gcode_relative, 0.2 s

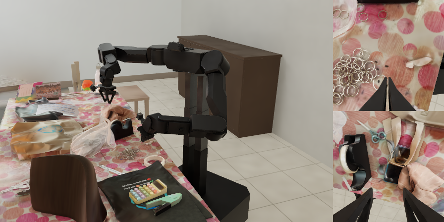R 450 -310 190, 4 -1 -100, -16 -99 0, 47. L 490 20 57, -6 -55 -83, -99 13 -1, 2. Base. Camera 1556 1133 778, -70 -62 -34, -67 75 0

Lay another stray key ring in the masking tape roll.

T1 G91 G1 X0.0 Y0.0 Z0.0 A0.0 B0.0 C0.0 S48.1
T2 G91 G1 X2.2 Y20.1 Z-0.1 A0.7 B-0.1 C-0.1 S0.0
